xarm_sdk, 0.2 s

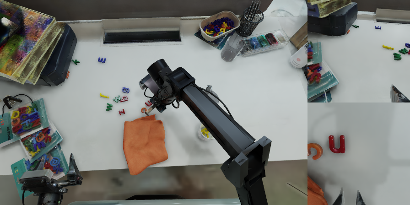R 431 -35 63, 16 14 -98, 63 -77 0, 14. L 241 306 117, 98 3 -20, 3 -100 3, 88. Camera 158 11 755, 37 -3 -93, -6 -100 0
right.set_servo_cartesian([430.6, -34.9, 62.7, -179.8, -12.1, 39.2])
right.set_gripper_position(137)
left.set_servo_cartesian([240.8, 306.0, 116.7, 171.9, -78.2, 10.0])
left.set_gripper_position(850)

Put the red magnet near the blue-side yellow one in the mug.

right.set_servo_cartesian([444.4, -16.9, 57.7, -180.0, -14.5, 39.8])
right.set_gripper_position(132)
left.set_servo_cartesian([240.8, 306.0, 117.0, 171.7, -78.3, 10.1])
